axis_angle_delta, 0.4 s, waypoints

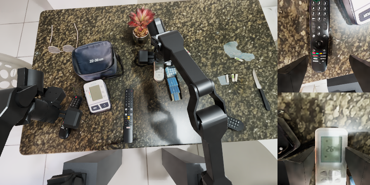R 512 -83 23, 25 0 -97, -2 -100 0, 40. L 242 291 104, -2 -1 -100, -20 -98 1, 63. Camera 178 -3 655, 28 2 -96, 0 -100 -2

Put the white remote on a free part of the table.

right position: -0.1 0.2 1.2; rotation: 0.26 -0.95 -0.16 1.2; gripper: 2.6
left position: 0.0 1.8 0.0; rotation: 0.60 -0.26 -0.76 0.9; gripper: 6.6
